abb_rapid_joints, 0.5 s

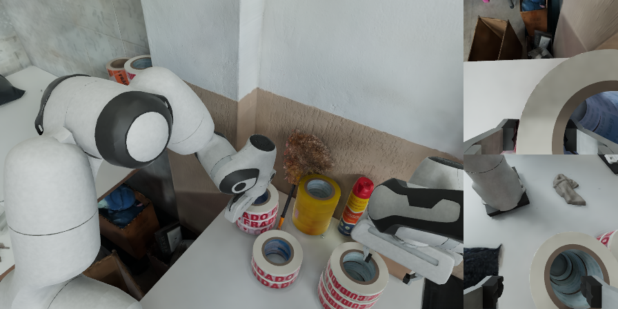R joints 10 -21 -6 -160 6 123 -113, 306 -266 219, -27 10 -96, 37 93 0, 77. L joints -3 20 -19 -133 26 147 -67, 472 107 117, 2 13 -99, 93 -38 -3, 41. Camera -126 -6 873, 73 19 -66, 26 -97 0
T_ROB_R: MoveAbsJ [9.8,-21.5,-6.3,-159.9,5.9,123.2,-112.7], vmax, fine, tool0;
T_ROB_R: g_MoveTo 76.7;
T_ROB_L: MoveAbsJ [-3.5,19.6,-19.4,-132.6,25.8,146.8,-66.9], vmax, fine, tool0;
T_ROB_L: g_MoveTo 41.1;

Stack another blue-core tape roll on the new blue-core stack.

T_ROB_R: g_MoveTo 78.0;
T_ROB_L: MoveAbsJ [-4.9,19.9,-18.1,-132.6,28.0,148.3,-69.5], vmax, fine, tool0;
T_ROB_L: g_MoveTo 0.0;
